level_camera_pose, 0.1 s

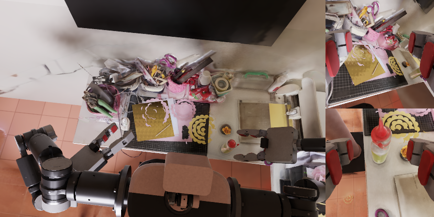R 381 1147 216, -59 79 14, 23 0 97, 106. L -167 1066 271, 64 24 73, 71 -55 -44, 106. Camera 1296, 1 94 33, 100 -1 0
R595787304441579514523500597106 L458766318564524573571445456106

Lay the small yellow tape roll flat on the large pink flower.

R595786304441579514523500597105
